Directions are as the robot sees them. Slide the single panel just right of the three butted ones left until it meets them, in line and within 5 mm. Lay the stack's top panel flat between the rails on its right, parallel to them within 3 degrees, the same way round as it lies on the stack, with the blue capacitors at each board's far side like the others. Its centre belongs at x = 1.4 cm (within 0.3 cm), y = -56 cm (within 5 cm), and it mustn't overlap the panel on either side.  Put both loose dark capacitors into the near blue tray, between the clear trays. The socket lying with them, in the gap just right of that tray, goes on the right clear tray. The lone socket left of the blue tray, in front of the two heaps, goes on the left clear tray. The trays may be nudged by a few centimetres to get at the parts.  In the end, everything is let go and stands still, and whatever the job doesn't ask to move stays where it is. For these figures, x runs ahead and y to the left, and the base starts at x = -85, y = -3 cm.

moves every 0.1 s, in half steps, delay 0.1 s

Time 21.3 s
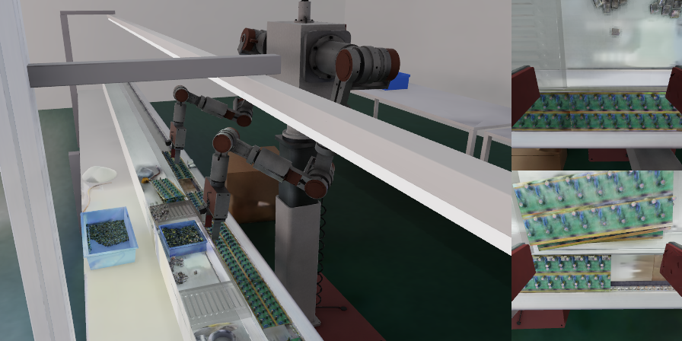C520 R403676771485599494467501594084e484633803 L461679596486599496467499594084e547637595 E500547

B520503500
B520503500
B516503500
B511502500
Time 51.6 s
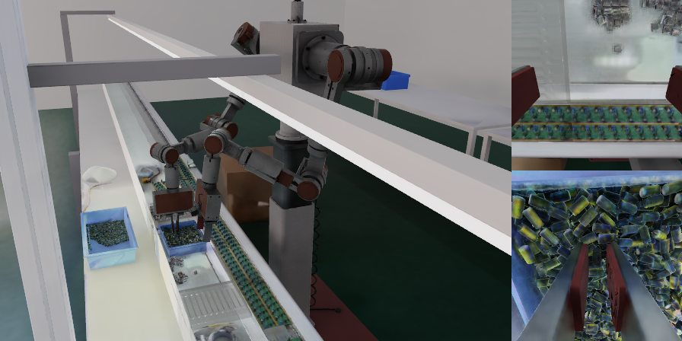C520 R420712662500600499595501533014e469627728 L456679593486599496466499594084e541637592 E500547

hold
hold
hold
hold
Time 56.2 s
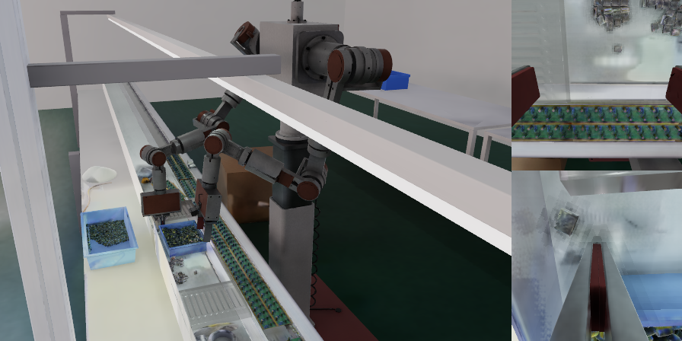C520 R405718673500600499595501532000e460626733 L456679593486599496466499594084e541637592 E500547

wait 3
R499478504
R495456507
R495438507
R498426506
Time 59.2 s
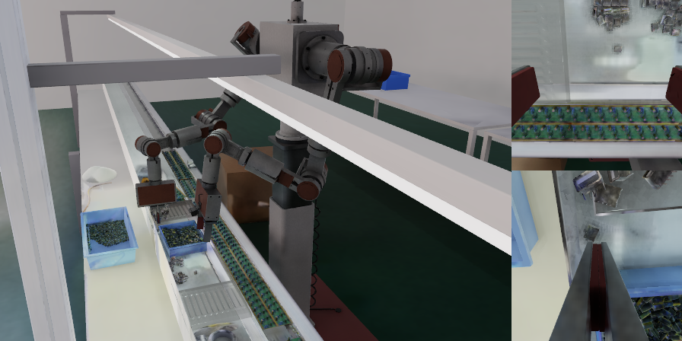C520 R401710675500600500595500531000e457625734 L456679593486599496466499594084e541637592 E500547

R497526503
R499524502
R494518504
R489512506498502499500
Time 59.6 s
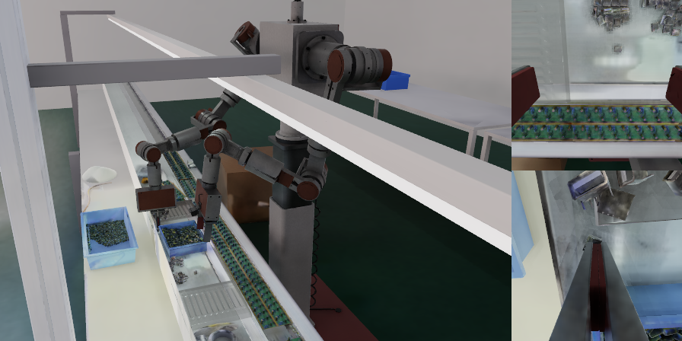C520 R400715676500600500595500531000e457625734 L456679593486599496466499594084e541637592 E500547

R493508502
R501508498
R504506495
R504506495
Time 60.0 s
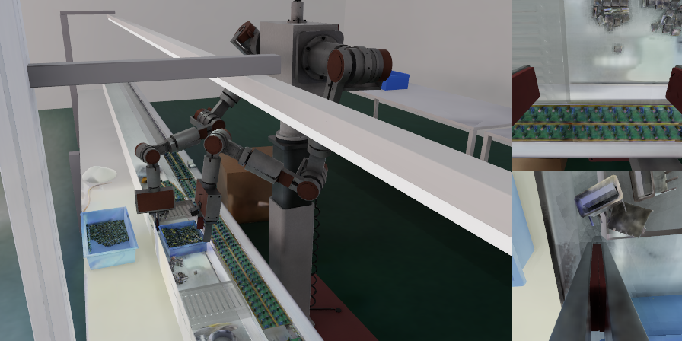C520 R399717677500600499595500530000e456624734 L456679593486599496466499594084e541637592 E500547

R501506498
R500508500
R510506497
R517502494
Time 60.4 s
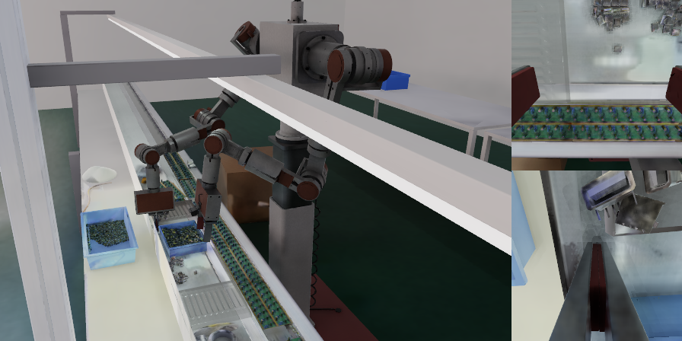C520 R398718676499600499595501530000e456624734 L455679593486599496467499594084e541637592 E500547

R524502492
R528502494
R518502498
R506502500
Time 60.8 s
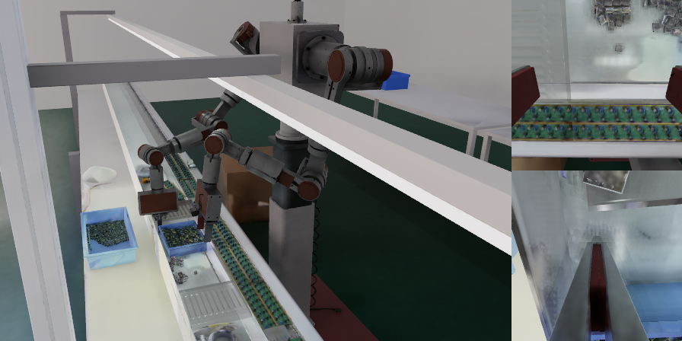C520 R402718674499600498595501531000e458626733 L456679592486599496466499594084e541637592 E500547

hold
hold
hold
R500480504
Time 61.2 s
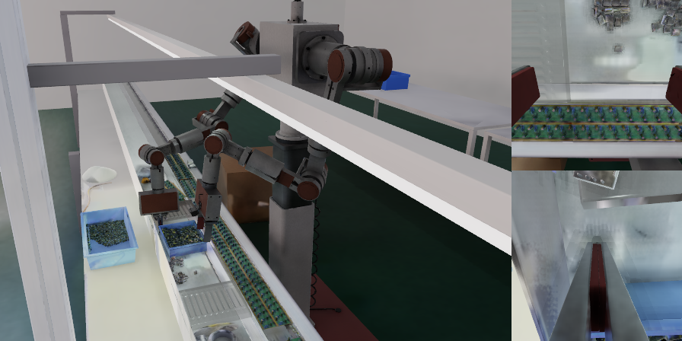C520 R403718674499600498595501531000e459626734 L456679592486599496466499594084e541637592 E500547

R496456509
R499434504
R500422504
R504450501500518500500
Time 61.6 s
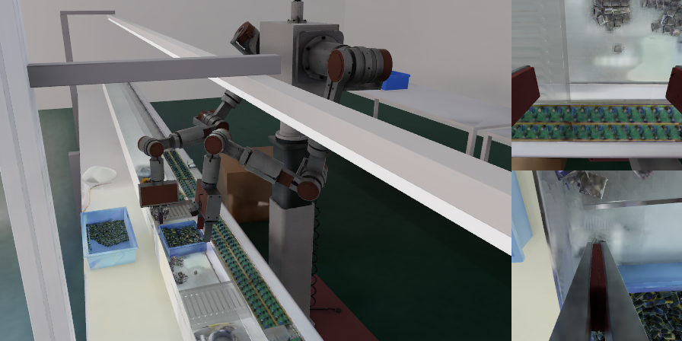C520 R403707675500600499595501531000e460627735 L456679592486599496466499594084e541637592 E500547

R509480499500536500500
R512494503500540500514
R509498506500540500510
R504502506500536500512
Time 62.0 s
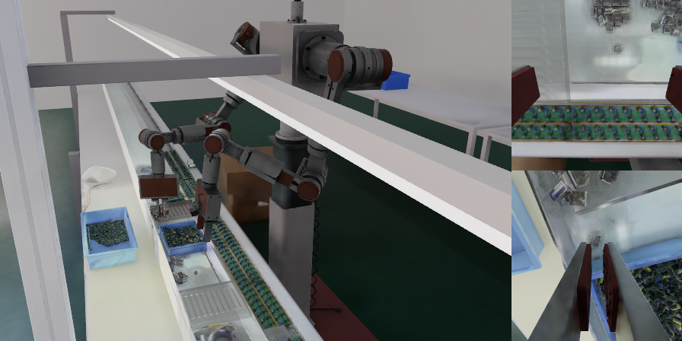C520 R404702676499600499600501506009e462628735 L456679592486599496466499594084e541637592 E500547

R501506503500534500507
R499518497500518500510
R497530492500502500508
R498520495
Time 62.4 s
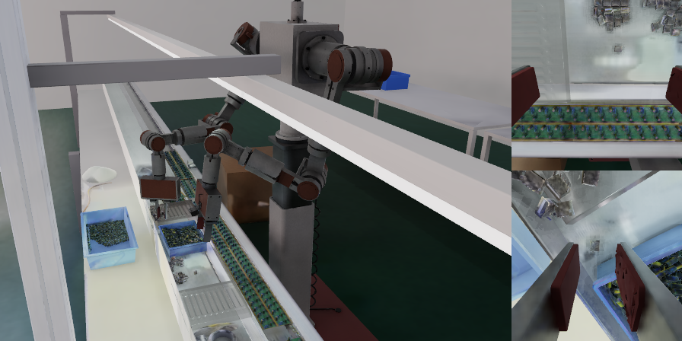C520 R405705677500600499599500487024e464628734 L456679592486599496466499594084e541637592 E500547

R499504497
hold
hold
R496510499500506500500
R495520496500512500500
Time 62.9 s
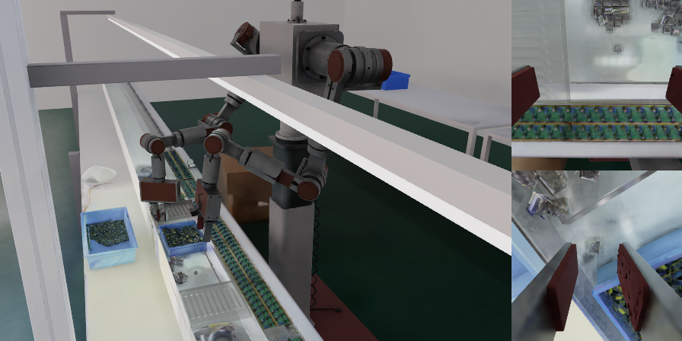C520 R405708676500600499599500486026e463628734 L456679592486599496466499594084e541637592 E500547

R497530497500508500500
R499536497
R501534498
R501530498
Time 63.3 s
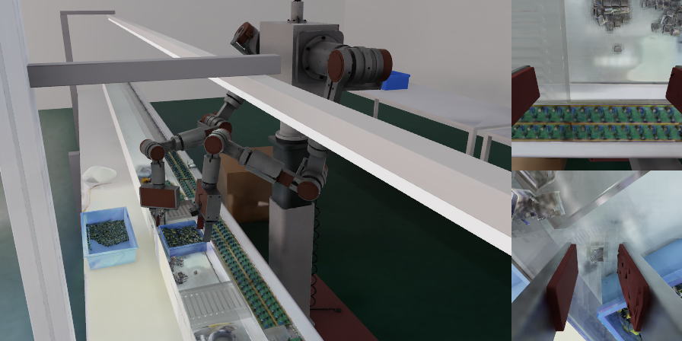C520 R404714676500600499598500482026e463627732 L456679592486599496466499594084e541637592 E500547

R500524496
R498518493
R498508495
hold
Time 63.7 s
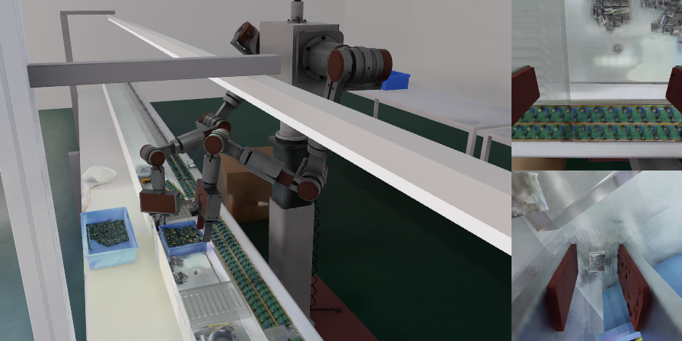C520 R404718675500600499598500482026e462626731 L456679592486599496466499594084e541637592 E500547

hold
hold
R500506500
R500510500
R500504500500500500474
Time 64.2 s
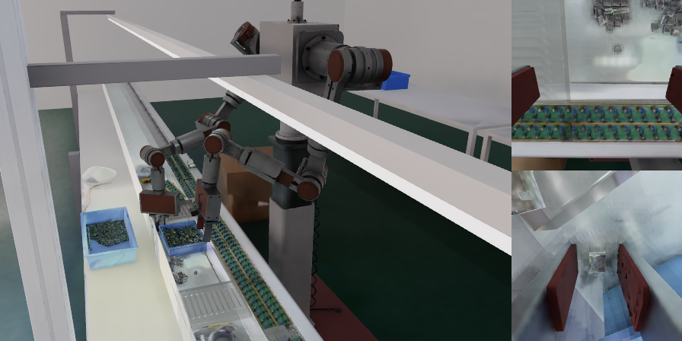C520 R404719675500600499598500482026e461626731 L456679592486599496466499594084e541637592 E500547

R500500500500500500474
R500500500500500500492
R500500500500500500492
R500500500500500500492
R501488509
R503474519
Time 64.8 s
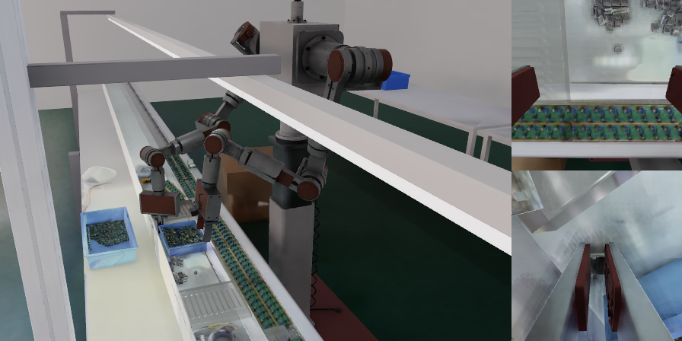C520 R404719674499600499598500482008e462626731 L456679592486599496466499594084e541637592 E500547

R503458514
R500446506501500498492
R499452502
R497462501
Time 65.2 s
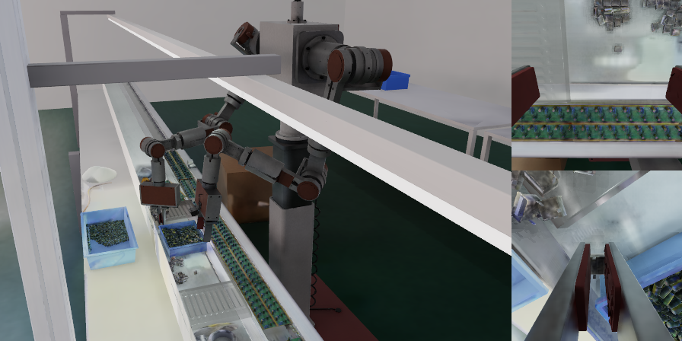C520 R404710676500600499598500482008e463627733 L456679592486599496466499594084e541637592 E500547

R500480500
R500496500
hold
hold
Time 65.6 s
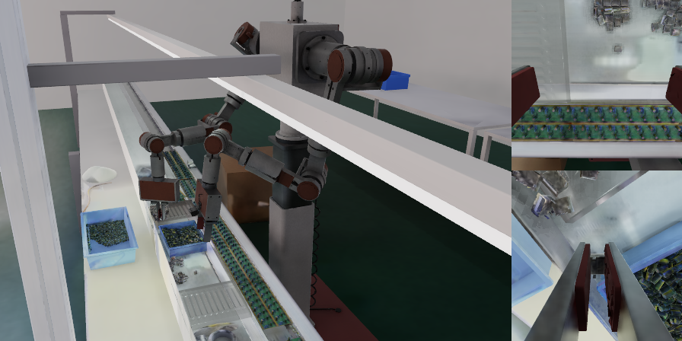C520 R404706676500600499598500482008e464628734 L456679592486599496466499594084e541637592 E500547

R511500521
R524500544
R539502576
R548502596
R546506591
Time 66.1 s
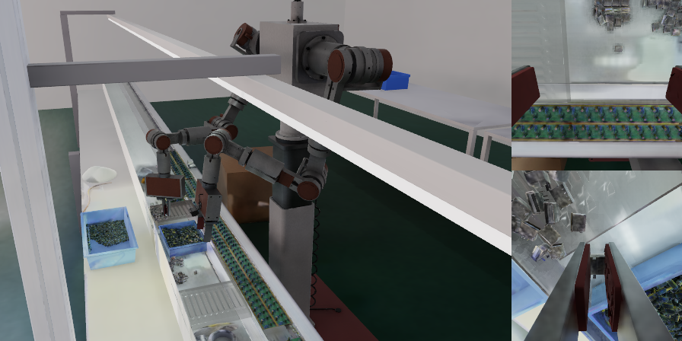C520 R409705687499600499598500483008e470633742 L456679592486599496466499594084e541637592 E500547

R539506580
R524520553
R514534529
R507532509
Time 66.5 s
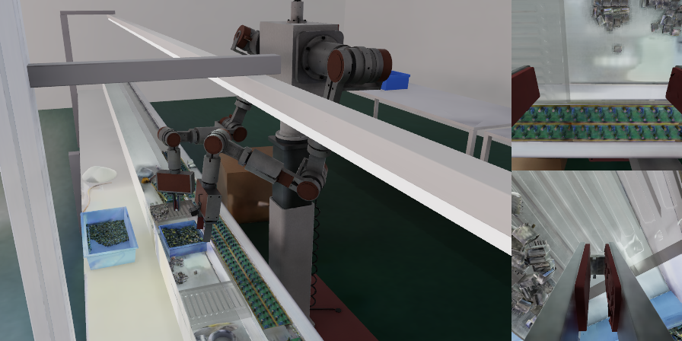C520 R416708701500600499598500482008e478638754 L455679593486599496467499594084e541637592 E500547

R504526500
R503514499
R502504501
R500500500500498500514
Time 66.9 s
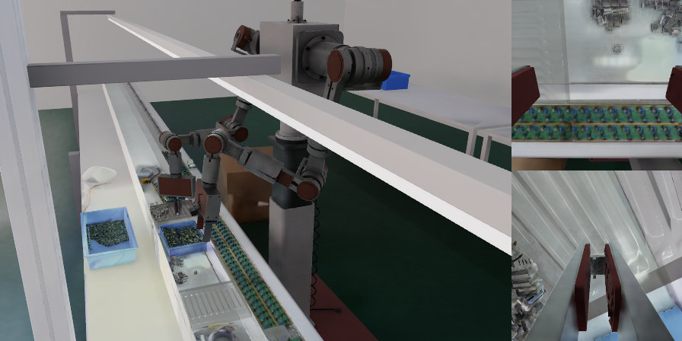C520 R417712702500600499598500481008e480638755 L455679593486599496467499594084e541637592 E500547

R500500500500498500511
hold
hold
hold
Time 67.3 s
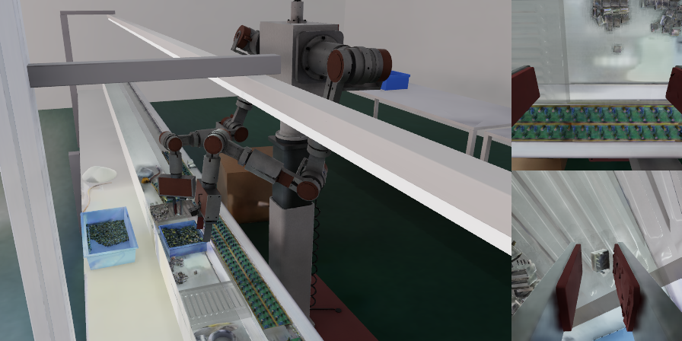C520 R417712702500600499598500482020e480638755 L455679593486599496467499594084e541637592 E500547

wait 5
R500470504
R501440509500504500500
R517432528
R532432545500500500500
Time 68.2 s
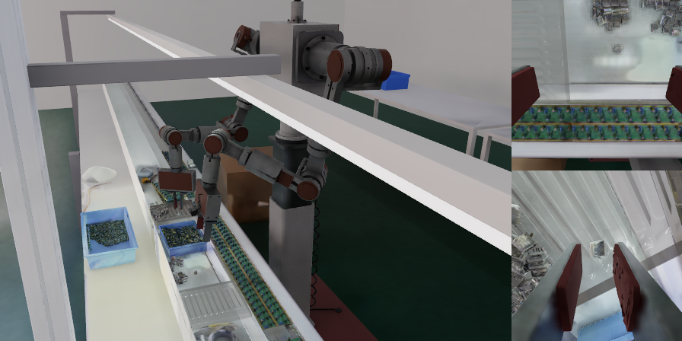C520 R418704703500600499598500482020e480638756 L455679593486599496467499594084e541637592 E500547

R532452545500498500535
R527470536500500500535
R513486520500500500518
R504498506
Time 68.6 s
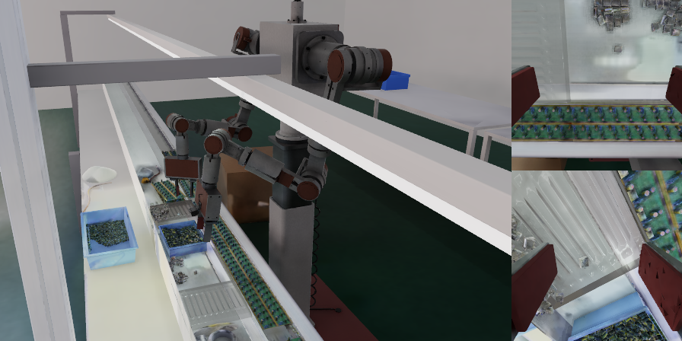C520 R423695711500600499598500482054e484639762 L456679593486599496466499594084e541637592 E500547

hold
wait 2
L494528504502504494500
L484556507502508490500
L479584511504510484482e464490454
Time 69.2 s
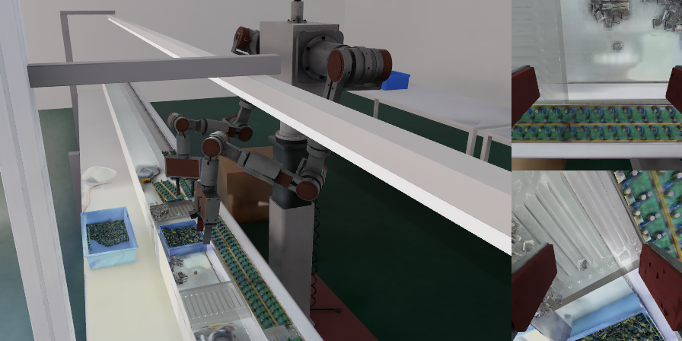C520 R424695712500600499598500482055e484640763 L455684593489599497468500595084e539636591 E500547

L474604516507512481482e448482445
L477594508503508486462
L479578509501504492467
L484560509501502496477e475488475
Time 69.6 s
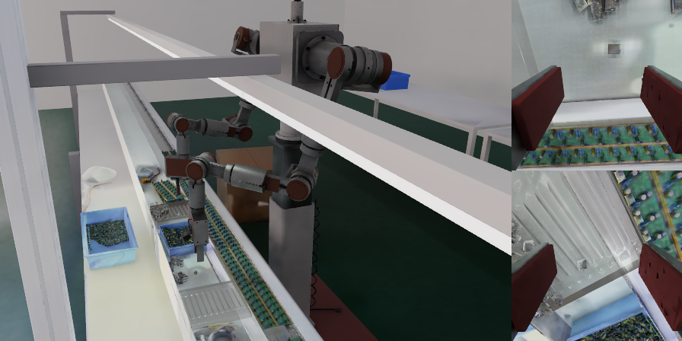C520 R424695712500600499598500482055e484640763 L451704596500600500474500597045e532634584 E500547

L487546506500500500488e482492469
L493524497499500502495
L498506499
hold
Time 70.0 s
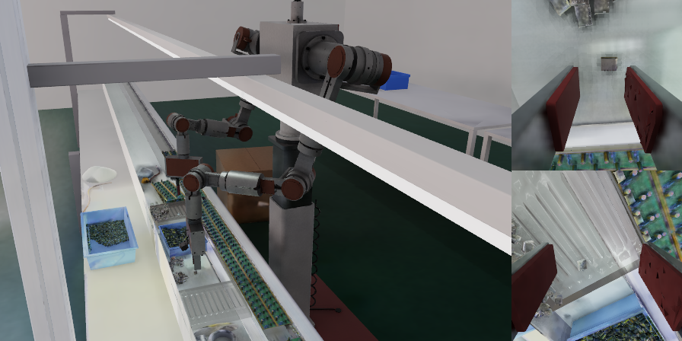C520 R424695712500600499598500482055e484640763 L448712597500600500475500597029e528632581 E500547

hold
hold
L496510505
L494518509
L494524504
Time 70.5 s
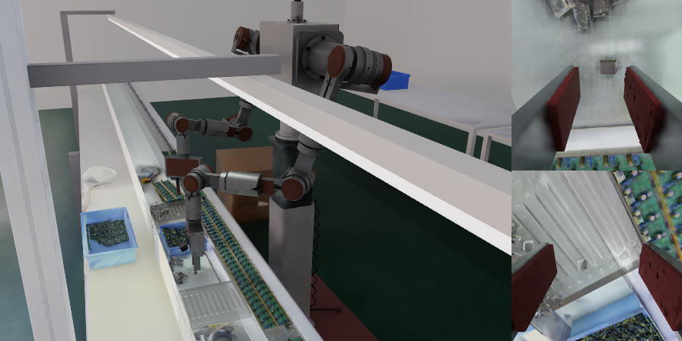C520 R424695712500600499598500482055e484640763 L448713597500600501475499597028e528632580 E500547

L493526502e485492479
L496522500e485492473
L500518496
L501510498
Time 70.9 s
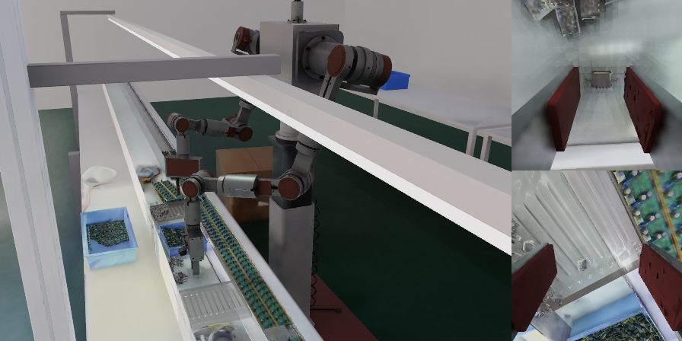C520 R424695712500600499598500482055e484640763 L447718598500600501475499597028e526631578 E500547

hold
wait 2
L500502500
L500506500
L500504500498500499472
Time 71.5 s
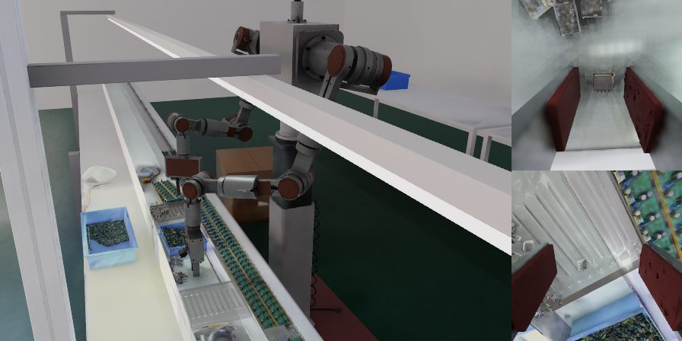C520 R424695712500600499598500482055e484640763 L447719598500600501475499597028e526631578 E500547

L500502500498500499472e495496491
L500500500500500500489e497498490
L498500499500500500489
L498500499500500500489
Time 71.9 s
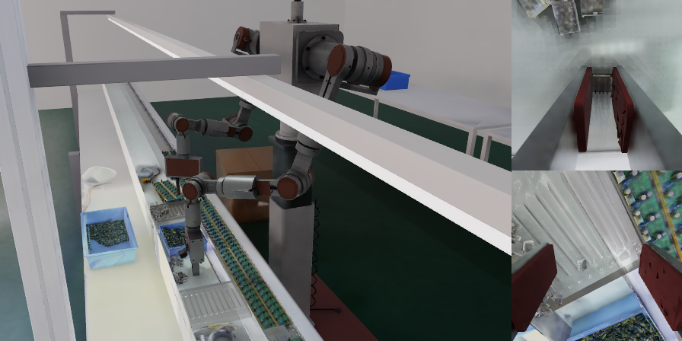C520 R424695712500600499598500482055e484640763 L447720598500600500475500597012e525630577 E500547

L504482500
L511466500
L508460501
L504458501e495496479
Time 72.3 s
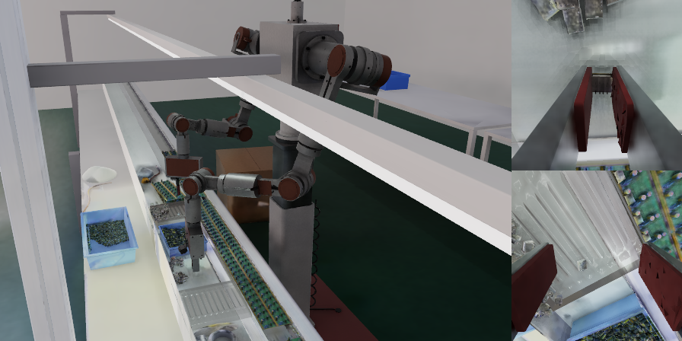C520 R424695712500600499598500482055e484640763 L447714598500600500475500597012e526631576 E500547

L500476500e491494479
L500494496
hold
hold
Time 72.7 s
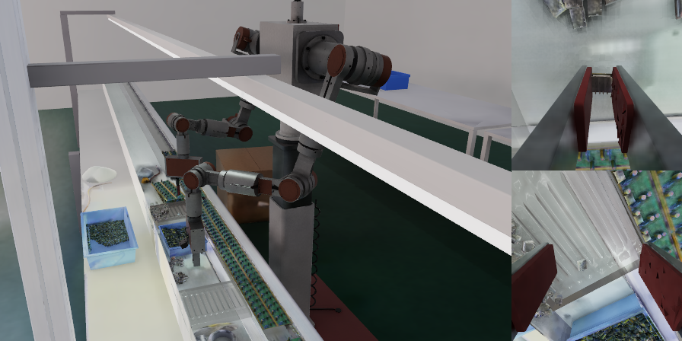C520 R424695712500600499598500482055e484640763 L448710598500600500475500597012e526631573 E500547

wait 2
L511500478
L521500457501500498490
L535498428
L544498410
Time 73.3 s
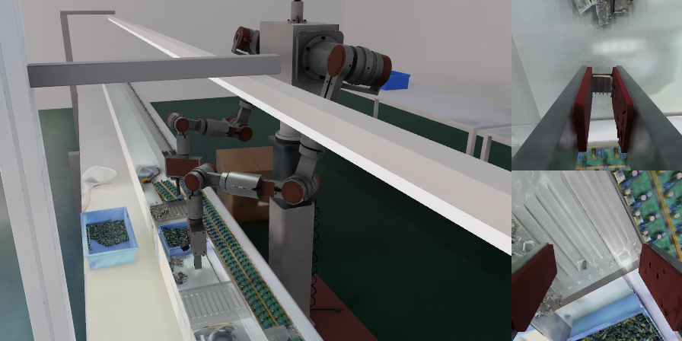C520 R424695712500600499598500482055e484640763 L451710592500600500475500597012e529631569 E500547

L547500402
L550498399
L542500415
L531504433
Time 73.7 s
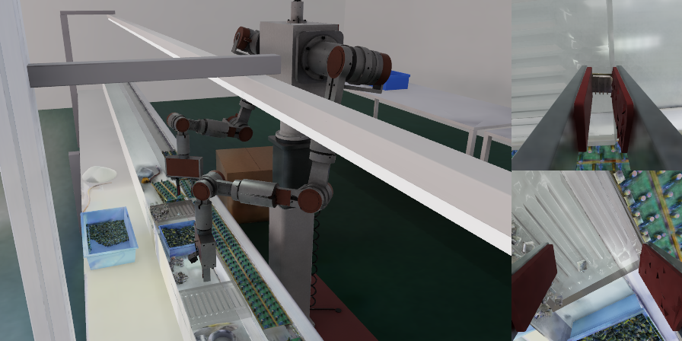C520 R424695712500600499598500482055e485640763 L460710572501600500475500597012e539632556 E500547

L520518459
L513532477
L505530493
L499524502
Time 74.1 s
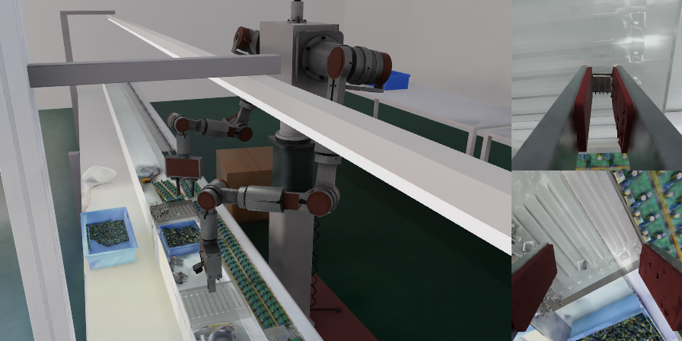C520 R424695712500600499598500482055e485640763 L464714564501600500475500597012e544632551 E500547

L499512504
hold
L500500500499500502514
L500500500499500502512
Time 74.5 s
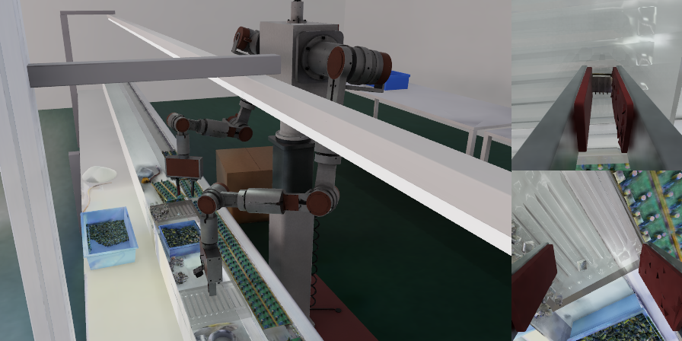C520 R424695712500600499598500482055e485640763 L464716564501600500474500597015e544632552 E500547

L500500500500502500505
hold
hold
hold
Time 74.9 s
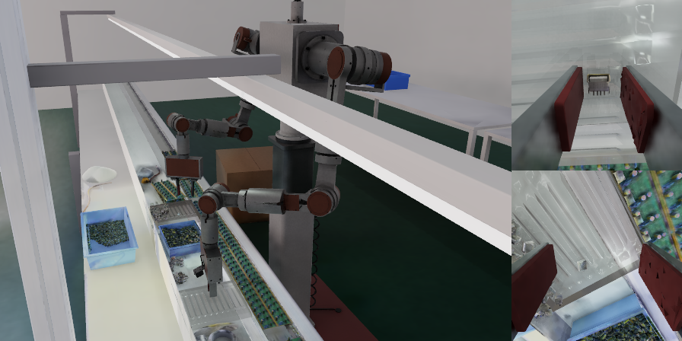C520 R424695712500600499598500482055e485640763 L464716564501600500475500597024e545632552 E500547

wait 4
L499470497
L500440496500498500500
L520430504
L542430514
L544450515499500497531
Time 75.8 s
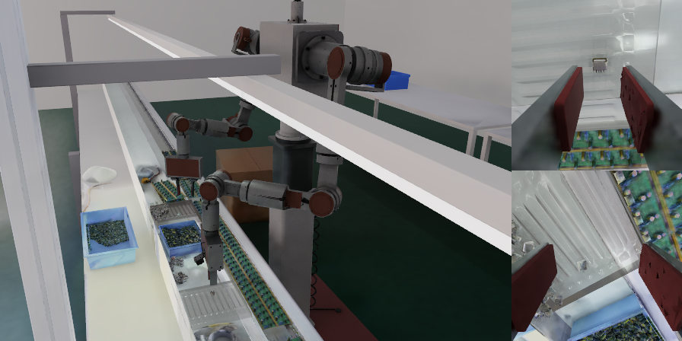C520 R424695712500600499598500482055e485640763 L466704565500600500475500597024e546632550 E500547

L536468512500500500531
L519484507500500500514
L507498503
hold
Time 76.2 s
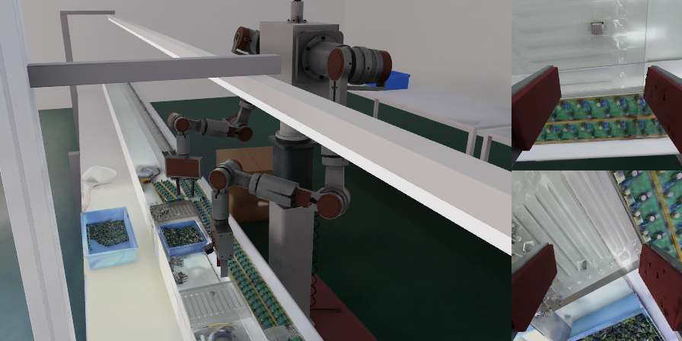C520 R424695712500600499598500482055e485640763 L473698567500600500475500597054e551633549 E500547

hold
hold
hold
hold
